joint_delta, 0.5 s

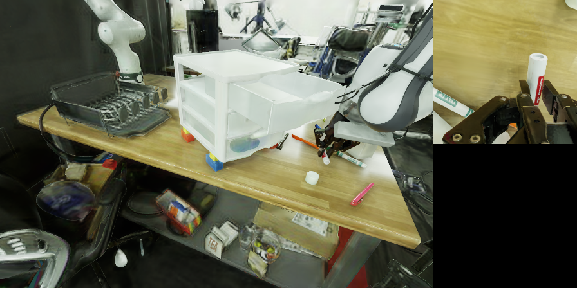R joints -3 29 -3 -141 -6 183 37, 519 -52 45, 22 -2 -98, 60 79 12, 17. Camera 177 527 438, 75 -39 -54, -45 -89 2

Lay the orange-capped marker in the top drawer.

R493392507442504438492483
